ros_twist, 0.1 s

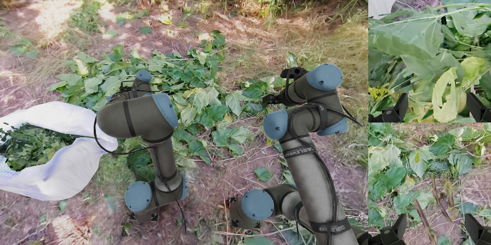R 370 -320 391, 46 -3 -89, -1 -100 3, 88. L 522 443 81, -10 49 -86, 97 25 3, 88. Camera -184 48 1015, 57 3 -82, 6 -100 1

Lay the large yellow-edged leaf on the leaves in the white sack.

right_twist: {linear: {x: 0.000, y: 0.000, z: 0.000}, angular: {x: 0.00, y: 0.00, z: 0.00}}
right_gripper: {position: 0.088}
left_twist: {linear: {x: 0.006, y: -0.002, z: -0.001}, angular: {x: 0.02, y: -0.01, z: -0.01}}
left_gripper: {position: 0.088}
